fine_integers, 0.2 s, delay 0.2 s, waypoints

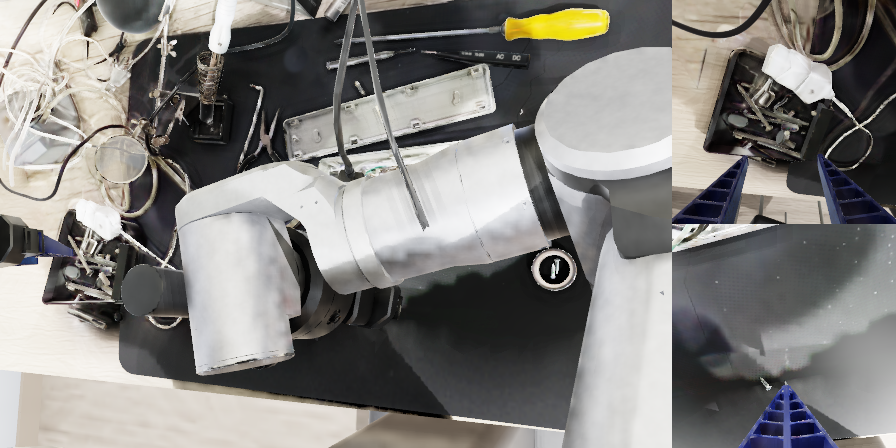R 165 16 50, 0 -1 -100, -13 -99 1, 1. L 206 434 109, 0 -1 -100, 18 -98 1, 59. Camera 179 -209 696, 10 38 -92, 3 -92 -38
16544,1582,4960,31276,-2013,58,97,20614,43362,10880,31207,2832,32,5912

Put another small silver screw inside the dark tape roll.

17732,-4178,5016,31361,-1832,-30,0,20622,43350,10907,31176,2827,-17,5988
